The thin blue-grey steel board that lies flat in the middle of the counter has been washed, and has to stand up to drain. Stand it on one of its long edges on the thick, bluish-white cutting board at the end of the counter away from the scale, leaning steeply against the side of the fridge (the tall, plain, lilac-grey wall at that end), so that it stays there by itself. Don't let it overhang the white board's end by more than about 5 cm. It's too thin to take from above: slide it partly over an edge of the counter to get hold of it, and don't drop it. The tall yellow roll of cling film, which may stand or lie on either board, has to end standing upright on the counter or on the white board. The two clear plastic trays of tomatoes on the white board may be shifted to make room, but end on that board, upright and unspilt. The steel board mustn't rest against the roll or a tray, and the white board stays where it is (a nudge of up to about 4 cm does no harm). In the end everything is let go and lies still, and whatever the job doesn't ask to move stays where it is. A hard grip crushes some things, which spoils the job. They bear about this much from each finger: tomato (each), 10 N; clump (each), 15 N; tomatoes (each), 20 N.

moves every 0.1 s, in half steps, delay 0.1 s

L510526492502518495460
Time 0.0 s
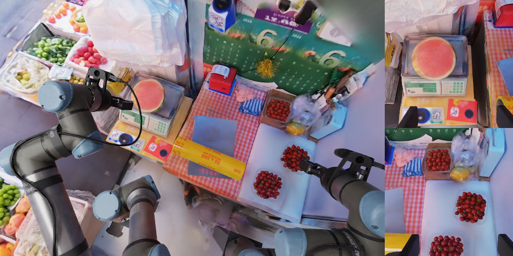C571 R606679280516587547594501465088 L437683341519588543593497464087

L521554483506534487460
L538594470511560479460
L547614465513574473469
L553632460516586470484
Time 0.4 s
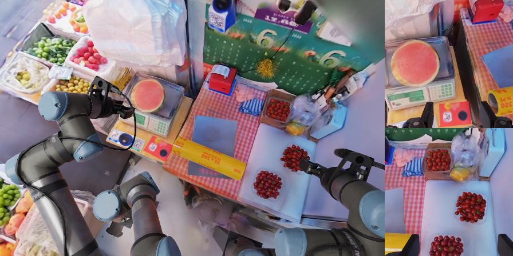C571 R606679280516587547594501465088 L442695337538584539581491442050

L554634458516586468494
L554636456516586468500
L552634457516586468500
L552636457516588468500
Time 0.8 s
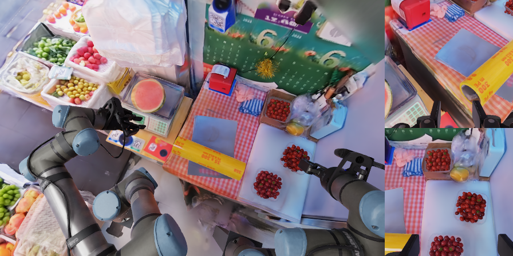C571 R606679280516587547594501465088 L452720330570570517535487407039

L553636454516588468500
L553640454513580472500
L554640456512570474500
L554638462508548482500
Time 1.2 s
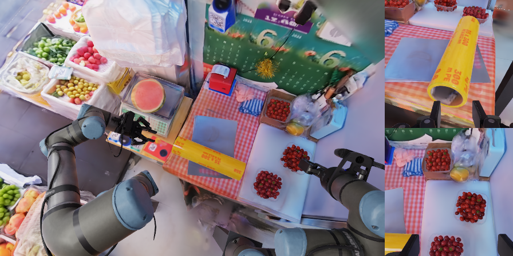C571 R606679280516587547594501465088 L461745322581555481481495402039

L554632467506532489500
L545606477502514495500
L537584484501508497500
L519544493
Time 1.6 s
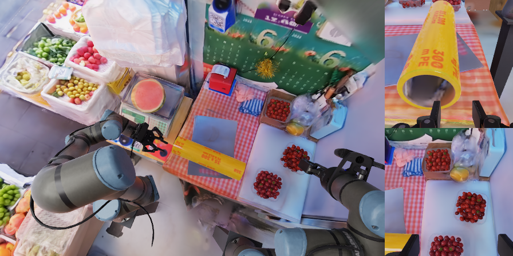C571 R606679280516587547594501465088 L470767316580550467462500407039

L509518495
hold
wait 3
L519504493
L539506485
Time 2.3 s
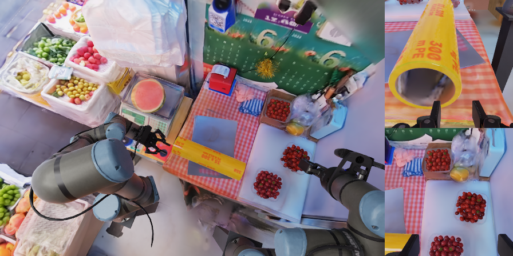C571 R606679280516587547594501465088 L472771315580550467461500408039

L554508479
L554506479
L552506478
L550506479
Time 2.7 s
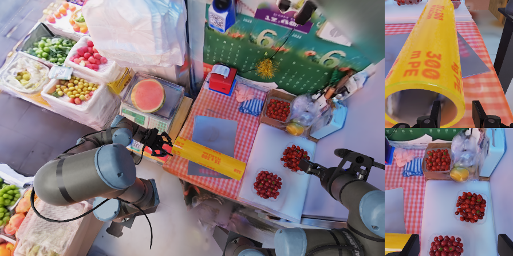C571 R606679280516587547594501465088 L481773312580550467461500408039

L532504488500502500460
L513502495500502500460
L502500499500500500462
L500500500500500500477
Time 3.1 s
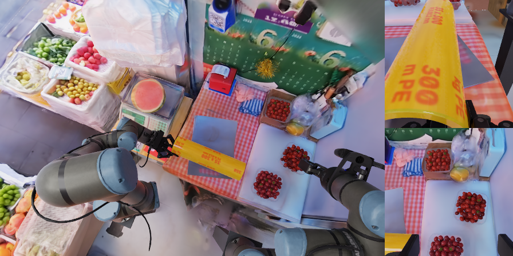C571 R606679280516587547594501465088 L486773309580550466461500408016

L501500502500500500484
L501500502500500500484
L498468501500500500484
L496436500
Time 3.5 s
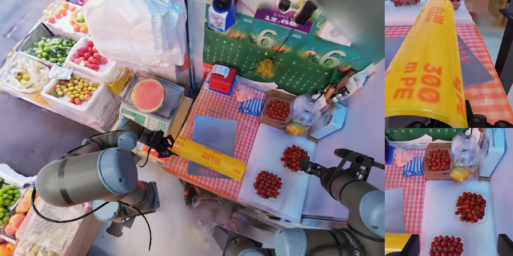C571 R606679280516587547594501465088 L486773309580550466461500408016

L496400501
L498390501
L506382498
L511384496
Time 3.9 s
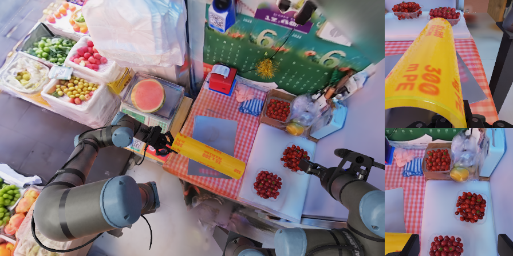C571 R606679280516587547594501465088 L486756309580550466461500408013

L522386491502500506490
L530388489504500509490
L540390482506500517490
L546394480510500520490
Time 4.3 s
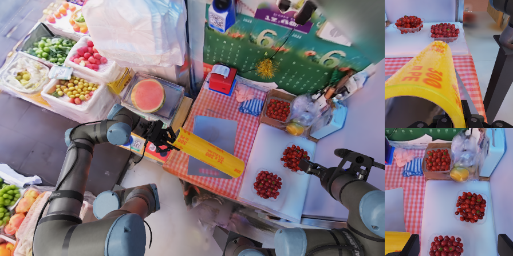C571 R606679280516587547594501465088 L490735307578554467461499408012

L555400477513500529490
L559408475515500535490
L570416471518500540490
L573422468518500542490
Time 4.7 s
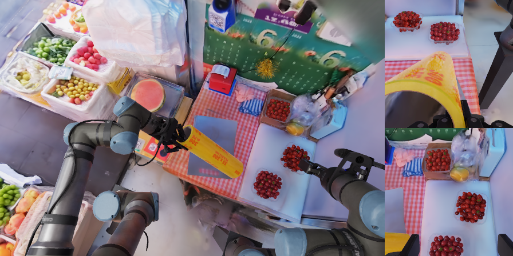C571 R606679280516587547594501465088 L500717303566570472461500408011

L583430464518500542490
L586436463518500542490
L595446462518500540490
L596452461518500540490
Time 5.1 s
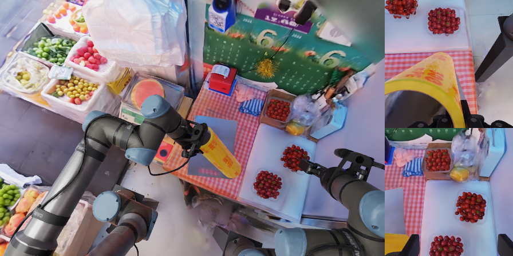C571 R606679280516587547594501465088 L515705296544588481461499408011

L600462460517500539490
L601466457517500539490
L603474456517500539490
L603476456517500539490
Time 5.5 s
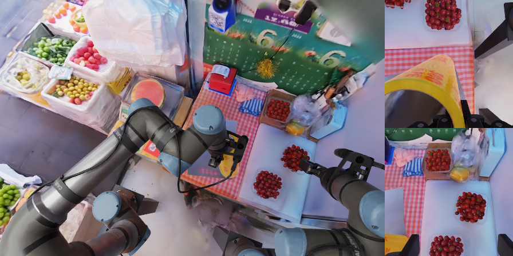C571 R606679280516587547594501465088 L533698289520598491461499408011

L589482464514500531490
L572486470512500525490
L539492485505500513490
L517496494502500506490
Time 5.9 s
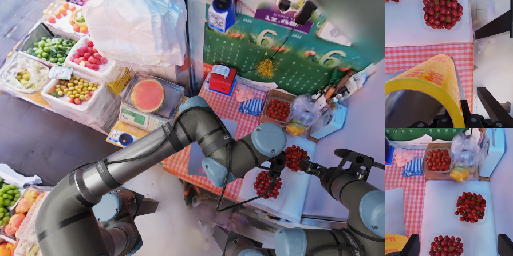C571 R606679280516587547594501465088 L548695282501600499461500408011

hold
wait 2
L498498535
L497498570
L495500615
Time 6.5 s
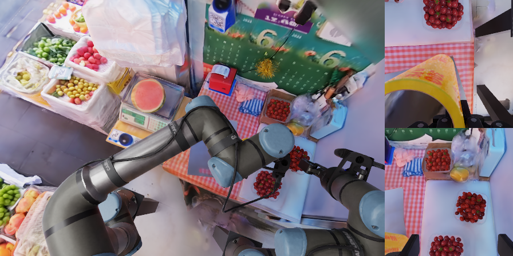C571 R606679280516587547594501465088 L549695285500600499461499408011

L494502635
L493502650
L493500650
L493502648
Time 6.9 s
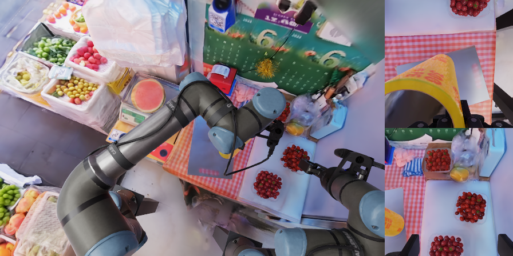C571 R606679280516587547594501465088 L548695310500600500461500408011

L493502648502500499490
L493502648
L491502649
L491502649
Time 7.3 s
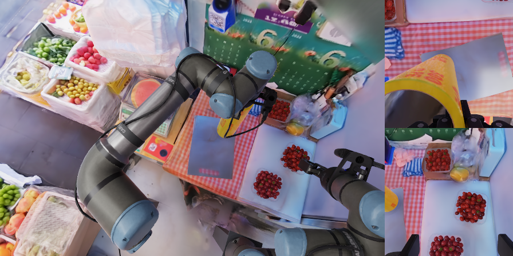C571 R606679280516587547594501465088 L547695337500600500461501408011

L491504649
L493504644
L493504638
L497514598
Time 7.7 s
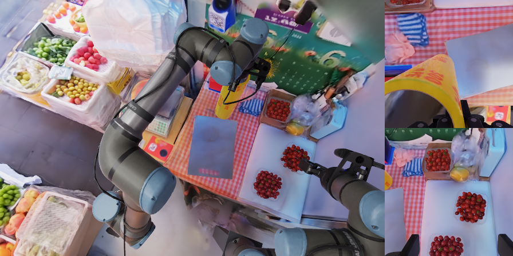C571 R606679280516587547594501465088 L545695367500600501461501408011

L498526561
L500532522
L500526511
L500516500
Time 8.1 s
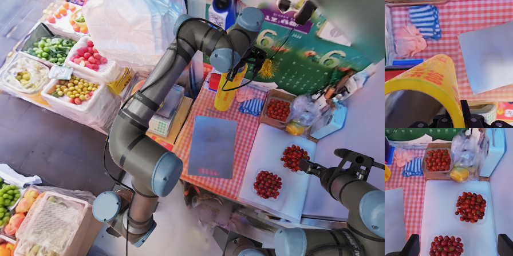C571 R606679280516587547594501465088 L544699375500600501461501408011

L500506500
hold
hold
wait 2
L500498500499500498522
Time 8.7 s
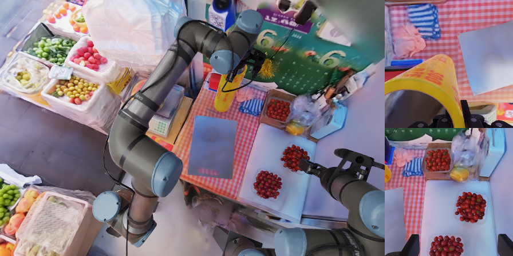C571 R606679280516587547594501465088 L544701375500600500461500408011

L500498500499500498522
L500498500499500498522
L499500498500500500512
L500468500509500496500
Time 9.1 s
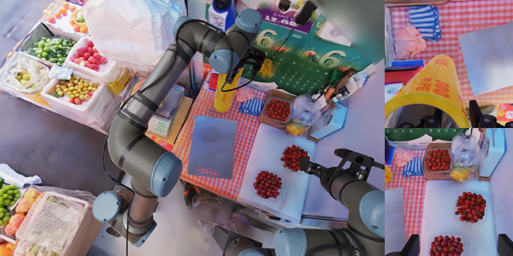C571 R606679280516587547594501465088 L544700375501600500461501408033

L501432502521500492500
L481412484524494491500
L459418466521486492500
L423446438507472495500
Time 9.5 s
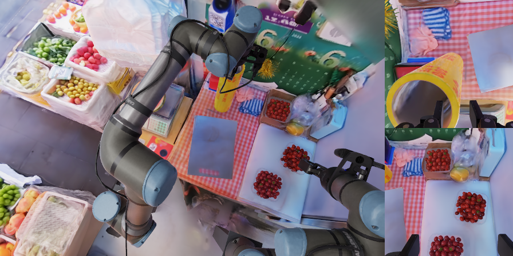C571 R606679280516587547594501465088 L542689373505599512463513408033

L400470423496464500500
L382490410487458501500
L384490410487460501500
L382490415489460500500
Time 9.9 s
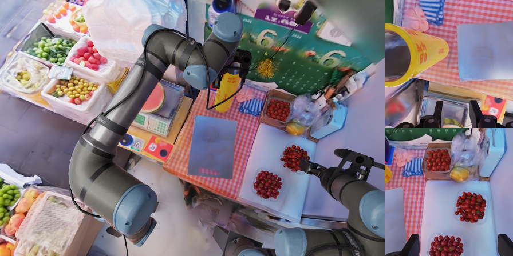C571 R606679280516587547594501465088 L522683357503599510488510401033

L382490421489462500500
R508516503492486495460 L377494431491464499500
R517534504482472492460 L376496438492468501500
R526552507472454487460 L372498451494470500500
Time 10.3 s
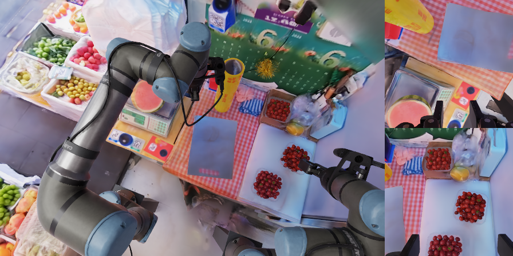C571 R607681280515588546595499470080 L502681345501600505509505400033

R529558508469448486471 L368498458494472500500
R531562509466444483486 L364500469496474500500
R531562509466446483500 L363502473496478500500
R533562509466446483500 L361504483497480499500
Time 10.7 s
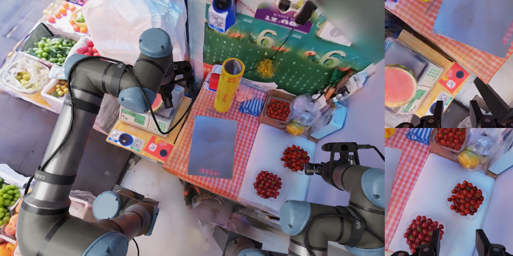C571 R612692282511594531599487504044 L478681338500600502526502403033

R534562511466444483500 L358504488497482499500
R534562511466444483500 L354504494500482500500
R534562511466444483500 L355506496500482500500
R533562509466446483500 L354506498500482500500
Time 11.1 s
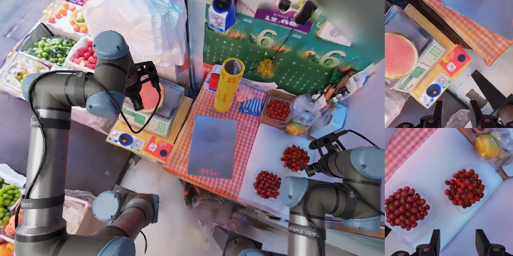C571 R618703283514598514589482542044 L451682336501600501537501407033

R533562509466444483500 L354506498500484500500
R532560511466444483500 L356506497500484500500
R533562509464444484500 L356506497499484498500
R535568508466450485500 L356506499499482498500
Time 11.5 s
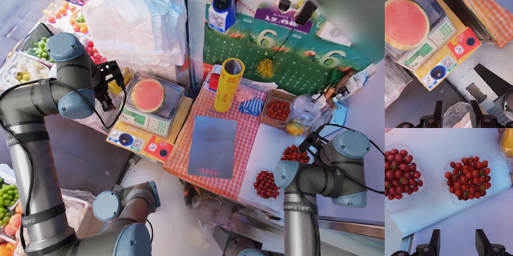C571 R625716285523597497563487577044 L421683335500600502548501412033

R539574507469454486500 L354506498499482498500
R539578507477464490500 L356508497500484500500
R539578502481470490500 L354508498500484500500
R540582499489480494500 L354506500500484500500
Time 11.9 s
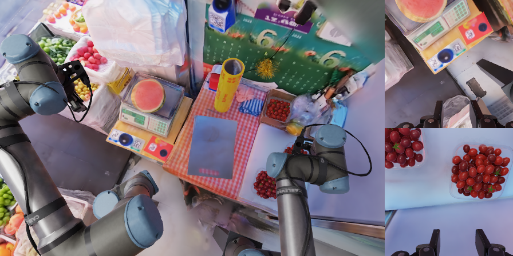C571 R631728286531594489543496590044 L397684335500600501556501417033

R544584498492486495500 L353504501500482500500
R545588495495492498500 L353504501500484500500
R547592495 L353506501500484500500
R543584494 L354506500499484498500
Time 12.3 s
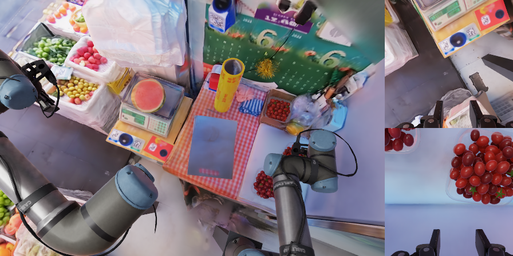C571 R639743286535593487535499594044 L370684335500600501565501424033

R536574495 L356506499499484498500
R520542497 L384504499500486500500
R509520496 L410504500500490500500
L455502500
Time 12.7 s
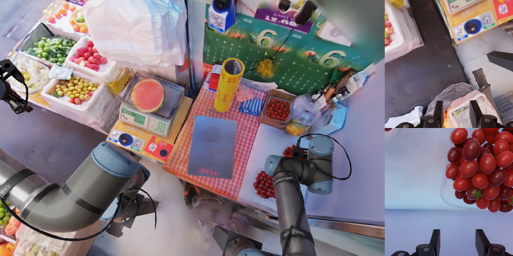C571 R644754286535593487535500594044 L347685334500600501572501430033

L478502500
hold
hold
R511522500
R521542498
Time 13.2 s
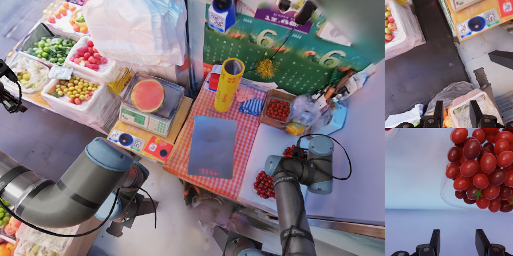C571 R645755285535593487535500594044 L342685334500600501573501431033

R527558498
R527558498501500502500
R523548504
R521538509
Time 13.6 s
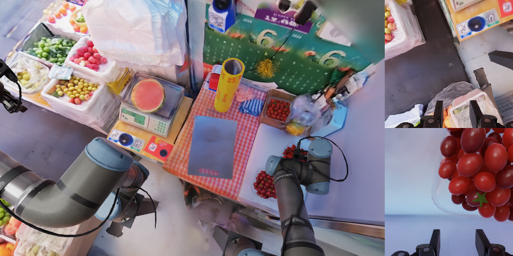C571 R649764285535593487535500594044 L342685334500600501573500431033

R511522517
R509512522
R491502521
R479500517
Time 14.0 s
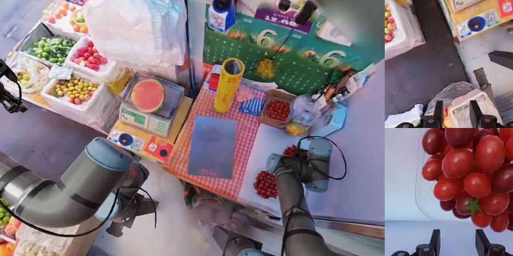C571 R652769288535593487535500594044 L342685334500600501573500431033

R467500515
R466500513
R466500513
R466498513
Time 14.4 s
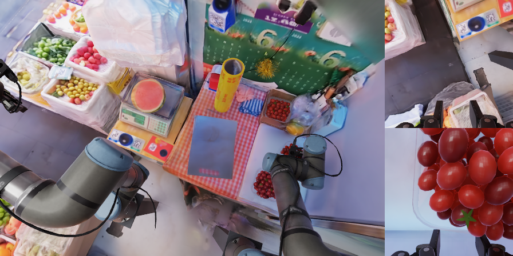C571 R647769290535593487535500594044 L342685334500600501573500431033

R466498513
R466498513
R468498512
R466498513
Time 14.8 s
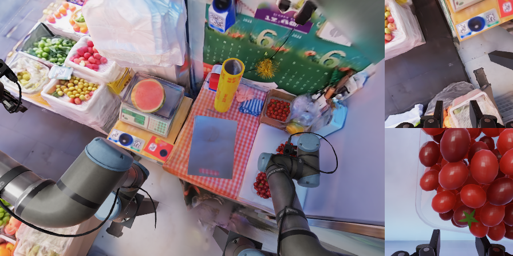C571 R641769293535593487535500594044 L342685334500600501573500431033

R478500509
R489500504
hold
hold
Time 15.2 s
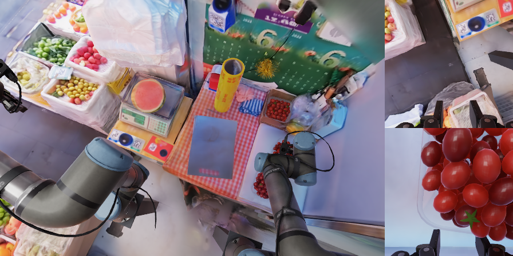C571 R638769294535593487535500594044 L342685334500600501573500431033

R496476501
R494452502
R478412510
R463392516
R439390530508510505500
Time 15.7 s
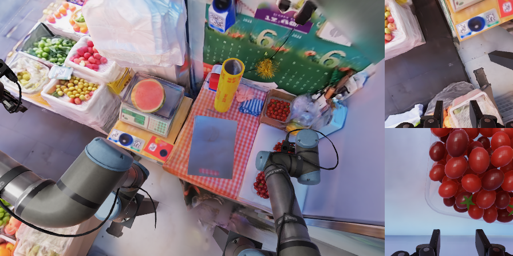C571 R635759294535593487535500594044 L342685334500600501573500431033

R425406539516518509500
R400442558531534520532
R385468570542546525532
R372490579550556530532
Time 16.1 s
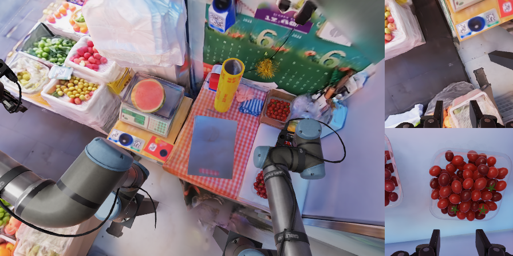C571 R621744302526597495548492587050 L342685334500600501573500431033

R370494580552558529520
R368498581553558531509
R369498582553558531500
R369498582553558531500
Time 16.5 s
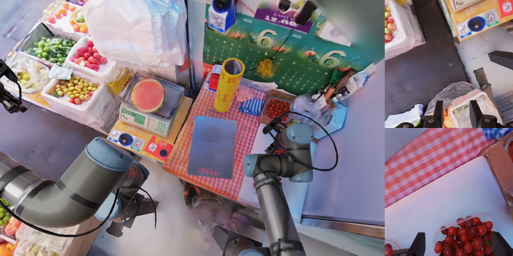C571 R597743317509597521579480558076 L342685334500600501573500431033

R370496580553558531500
R372498579551556532500
R372500579550556530500
R379520576544550526500
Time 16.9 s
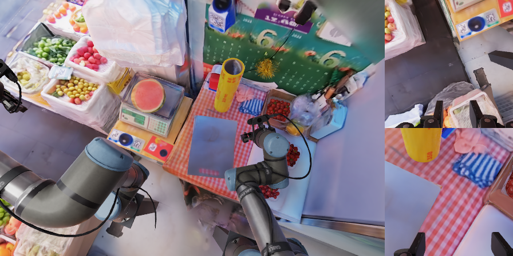C571 R570743334504584554598486514076 L342685334500600501573500431033

R384534572538544522500
R401560561528532517500
R410574556520524514500
R424598546511512506500
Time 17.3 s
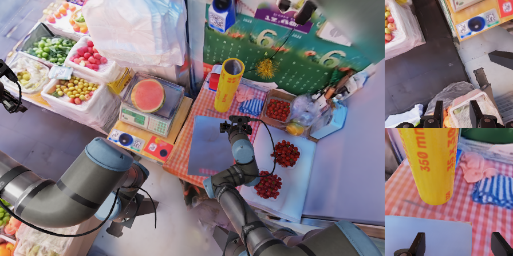C571 R553750345509573568600497490076 L342685334500600501573500431033

R425608546505506502500
R443596537
R456576530
R480538514
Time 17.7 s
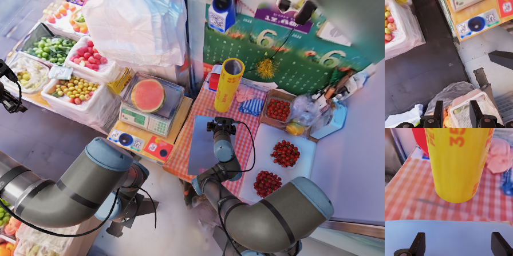C571 R541768353510571570599500486076 L342685334500600501573500431033

R490516506
hold
hold
R509512524
R519524549
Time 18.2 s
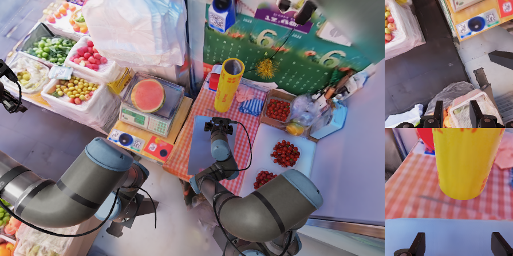C571 R539771354510571570599500486076 L342685334500600501573500431033

R528536573501502502500
R530538578
R524536562
R516532541
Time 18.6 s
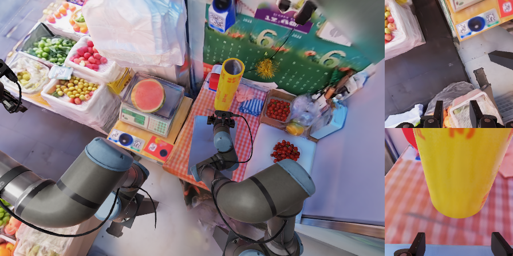C571 R543777366510571570599500485076 L342685334500600501573500431033

R506528517
R504526511
R502516495
R501508487
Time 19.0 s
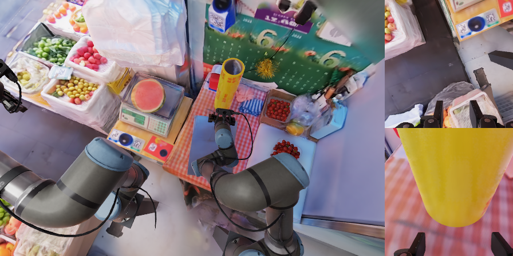C571 R545782370510571570599500485076 L342685334500600501573500431033

R500502478500502500500
R497498482
R500498477500504500500
R502498471500506500500
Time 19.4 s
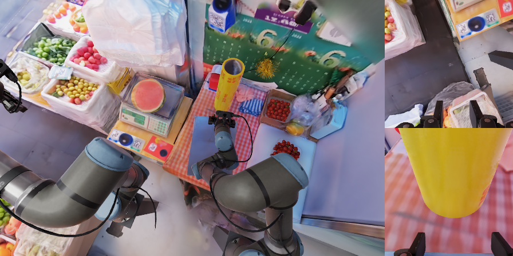C571 R545783366511571570599500484076 L342685334500600501573500431033

R505500462500508500500
R506500459500508500500
R505502457500508500500
R505500457500508500500
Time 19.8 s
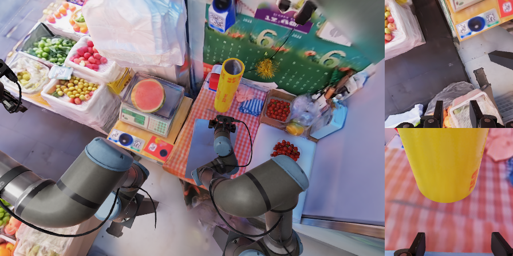C571 R546783360514571569598500480076 L342685334500600501573500431033

R505500457500510500500
R505500457500510500500
R503500458500510500500
R503500456500508500500
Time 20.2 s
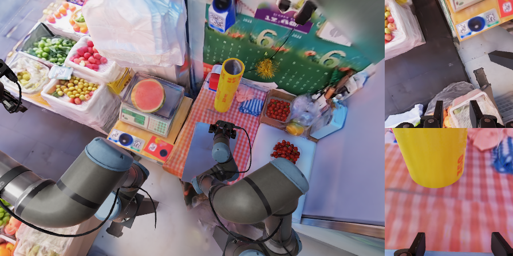C571 R547782352518570569596500474076 L342685334500600501573500431033

R503500456500508500500
R503500458500508500500
R501500474
R500500489
